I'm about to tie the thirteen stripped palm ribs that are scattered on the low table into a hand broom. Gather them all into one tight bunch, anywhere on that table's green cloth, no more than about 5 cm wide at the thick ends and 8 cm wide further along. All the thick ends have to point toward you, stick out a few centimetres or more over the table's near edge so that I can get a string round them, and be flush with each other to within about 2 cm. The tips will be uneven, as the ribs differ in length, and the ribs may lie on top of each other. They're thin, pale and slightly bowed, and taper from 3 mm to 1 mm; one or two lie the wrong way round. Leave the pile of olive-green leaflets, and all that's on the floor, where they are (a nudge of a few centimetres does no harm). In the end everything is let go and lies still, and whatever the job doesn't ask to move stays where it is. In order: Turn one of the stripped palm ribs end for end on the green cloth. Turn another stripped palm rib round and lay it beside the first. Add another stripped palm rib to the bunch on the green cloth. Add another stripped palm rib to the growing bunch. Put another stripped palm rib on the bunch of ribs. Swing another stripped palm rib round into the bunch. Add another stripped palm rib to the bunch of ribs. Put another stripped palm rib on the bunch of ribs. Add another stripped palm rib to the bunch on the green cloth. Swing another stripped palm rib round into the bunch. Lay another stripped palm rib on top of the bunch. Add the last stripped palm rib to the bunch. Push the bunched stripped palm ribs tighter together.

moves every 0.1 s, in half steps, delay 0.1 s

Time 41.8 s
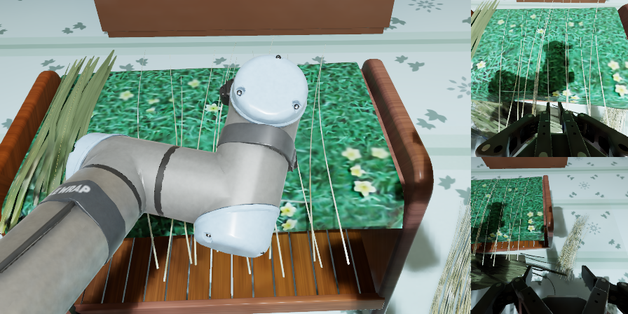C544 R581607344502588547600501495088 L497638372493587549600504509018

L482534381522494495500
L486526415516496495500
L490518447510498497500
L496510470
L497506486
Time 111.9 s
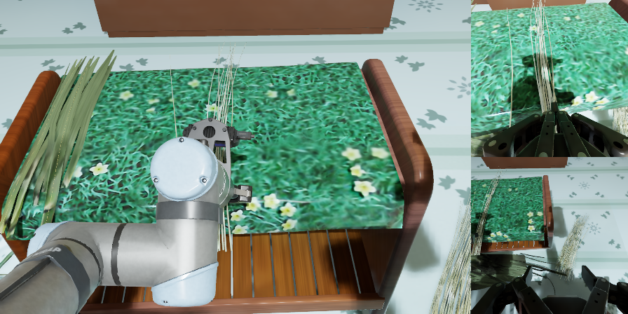C544 R581607344502588547600501495088 L485659387507582557599500487013

L426428407500488500500
L408416386500486500500
L400410374500486500500
L421430401500488500500
L421430399500488500500
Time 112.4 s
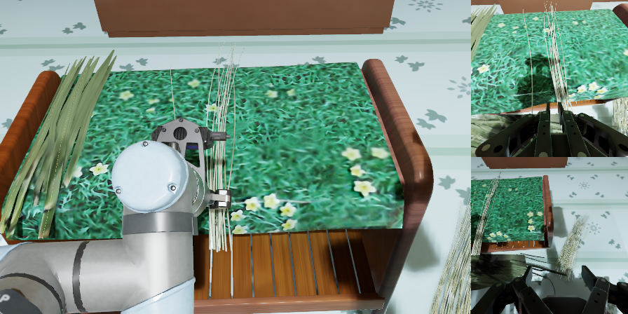C544 R581607344502588547600501495088 L472646371503582558600500494018

L419428395500488500500
L410418386500486500500
L428436409500490500500
L450456435500492500500
L473476462
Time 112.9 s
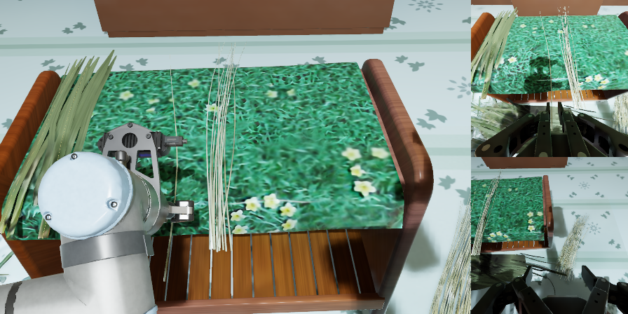C544 R581607344502588547600501495088 L461636357500582558600500500018

L487488481
L493494492
L498496496
hold
hold
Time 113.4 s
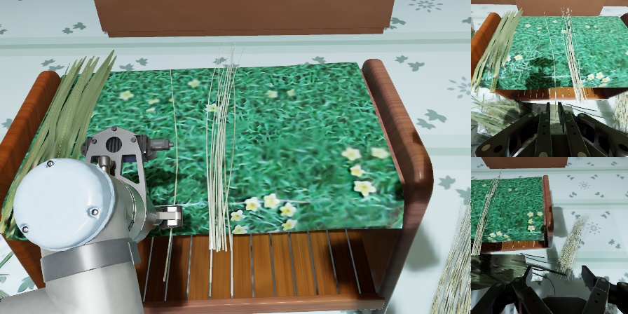C544 R581607344502588547600501495088 L460635355499582558600500501018

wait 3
L501508512
L498526536
L498552568
L499588600
L504622620
